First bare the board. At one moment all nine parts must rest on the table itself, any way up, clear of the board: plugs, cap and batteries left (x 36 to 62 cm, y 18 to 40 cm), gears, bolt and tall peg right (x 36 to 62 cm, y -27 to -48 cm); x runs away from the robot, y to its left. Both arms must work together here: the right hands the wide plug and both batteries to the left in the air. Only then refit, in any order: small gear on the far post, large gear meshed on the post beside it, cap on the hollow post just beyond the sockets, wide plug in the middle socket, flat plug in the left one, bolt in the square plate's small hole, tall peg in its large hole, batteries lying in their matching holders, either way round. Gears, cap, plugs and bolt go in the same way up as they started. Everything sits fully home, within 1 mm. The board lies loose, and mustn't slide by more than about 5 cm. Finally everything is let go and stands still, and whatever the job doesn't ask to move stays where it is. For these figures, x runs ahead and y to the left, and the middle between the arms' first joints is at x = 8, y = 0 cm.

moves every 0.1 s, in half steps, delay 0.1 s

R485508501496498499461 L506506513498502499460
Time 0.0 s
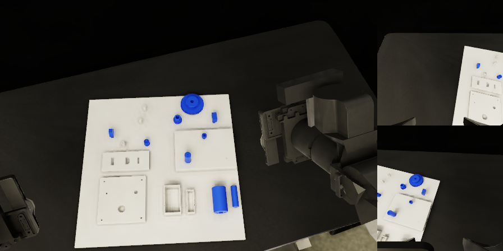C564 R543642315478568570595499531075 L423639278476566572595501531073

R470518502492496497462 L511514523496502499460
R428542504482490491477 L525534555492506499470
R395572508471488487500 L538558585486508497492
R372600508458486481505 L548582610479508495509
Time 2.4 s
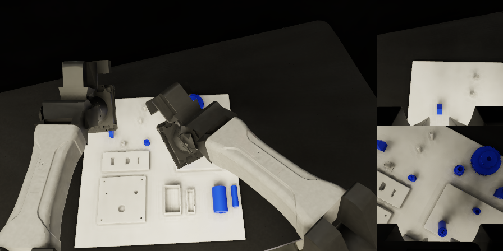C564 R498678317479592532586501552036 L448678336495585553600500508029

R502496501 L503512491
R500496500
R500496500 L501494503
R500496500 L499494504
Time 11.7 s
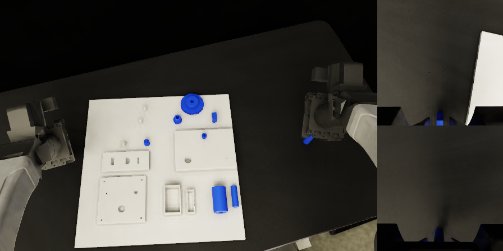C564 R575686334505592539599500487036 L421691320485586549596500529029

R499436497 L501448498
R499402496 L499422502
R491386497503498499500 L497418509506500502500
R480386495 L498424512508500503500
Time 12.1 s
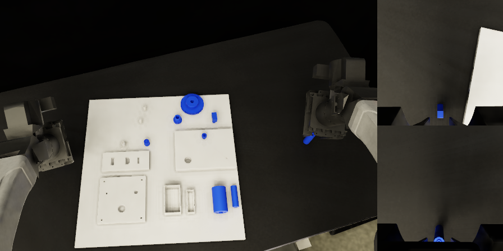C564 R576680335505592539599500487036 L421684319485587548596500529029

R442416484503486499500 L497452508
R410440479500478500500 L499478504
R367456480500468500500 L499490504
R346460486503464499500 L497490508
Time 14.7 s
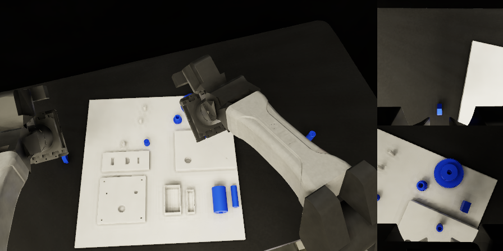C564 R510679332482592535590501544036 L421678320485585550596500529029

R496534511
R496546511499502497500
R497544509
R497536509
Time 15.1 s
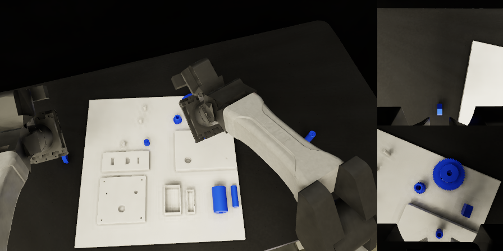C564 R509685334483592534590500543036 L421678320485585550596500529029

R497518508
R497506508
R498502506
hold
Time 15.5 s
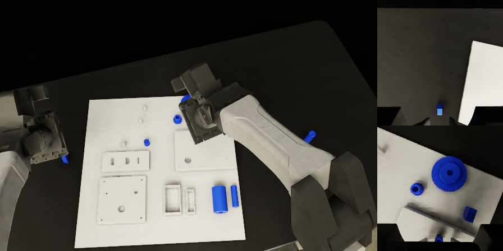C564 R509687334483592535590500543036 L421678320485585550596500529029

hold
hold
hold
hold
hold
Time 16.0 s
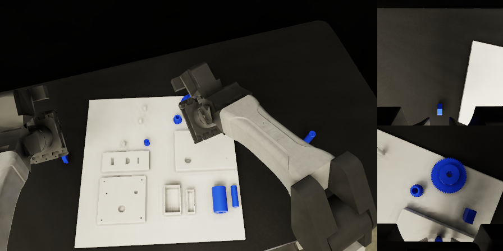C564 R509687335483592535590500543036 L421678320485585550596500529029

hold
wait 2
R500500500500500500478
R502500501500500500478
R500500500500500500477
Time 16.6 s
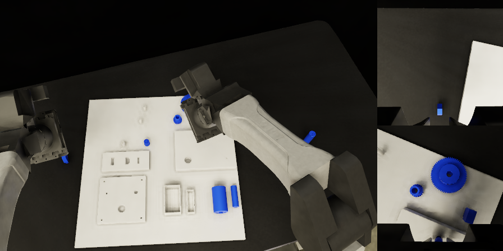C564 R509687335483592535590500543011 L421678320485585550596500529029

R502500501500500500489
R502500501500500500490
R502500501500500500490
R500500500500500500490
hold
R500492500 L506492500
R502484501 L512482502
R502474501 L544482507498506499500
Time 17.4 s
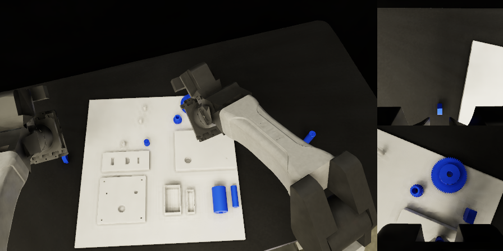C564 R509687335483592535590500543010 L421678320485586549596500529029

R500462500 L576488514498510499500
R501434498 L620498519494518498500
R501408498 L648508520492520497500
R517392493502504501490 L658512522491520497500
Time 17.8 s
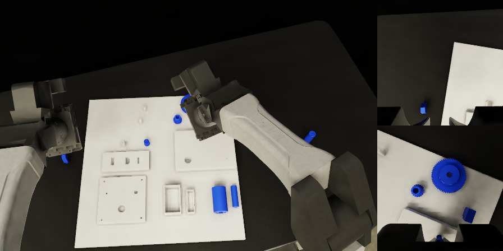C564 R508683335484592535590500543010 L436674324489585551598501520029

R536388487502508501491 L655516519489518496500
R582412467500520500491 L640516513488516498500
R620420460502530501491 L626516511488514498500
R655430453506540502491 L596528504488508498500
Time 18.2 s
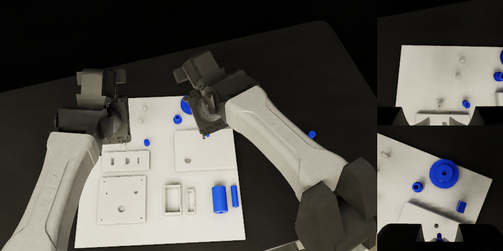C564 R516676332486593534593500538010 L462674329497587550600501505029

R668444451506546502491 L572540500488504498500
R663456454508546503491 L535550491489500500500
R654462459511544504491 L513550492491498501500
R650462466513542505491 L500536494494496500500
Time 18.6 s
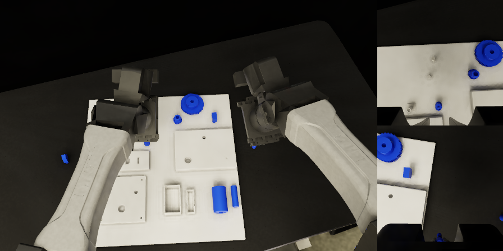C564 R544674322497595532599499514010 L472678330499588547600500501029

R649460470516542503491 L498532493496496501500
R629472478518536504491 L498532495496496501500
R609486479516528502491 L498532495496496501500
R567522490515514501491 L497526497
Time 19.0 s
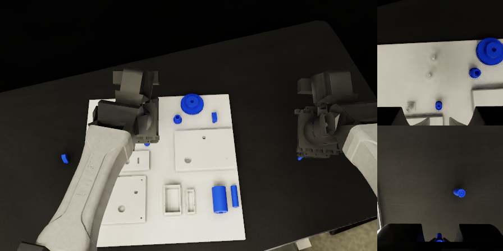C564 R568674315505594533599499488010 L472679329499588547600501501029

R535552502515504501491 L497526497
R512556513515496501491 L498522499
R505546523516494502491 L501512504
R504524536518494502491 L502504507
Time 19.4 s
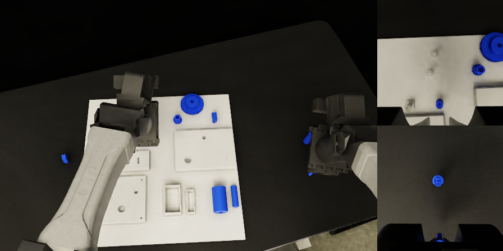C564 R572686311507595532599498485010 L472681328498589545600501503029

R503516535516496502491 L502502505
R501504528514496503491
R501494522512496502491
R500490517509496503491
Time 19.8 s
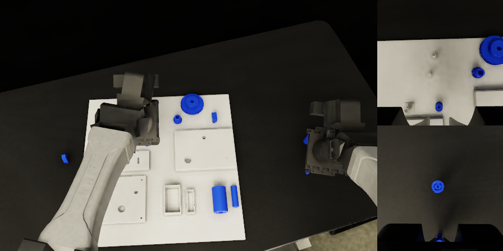C564 R573689313507593535599498485010 L472682329498589546600501503029

R502490513508496503491
R500490511506496502491
R501492509506496502491
R500492506504496501491
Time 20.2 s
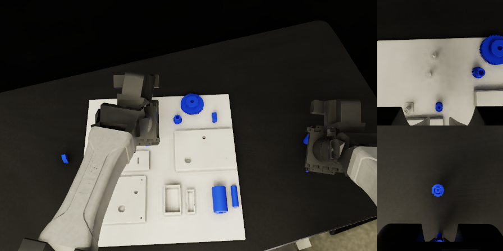C564 R573689314507593537599499485010 L472682329498589546600501503029

R500492506
R497492503
R497492503
R497492503
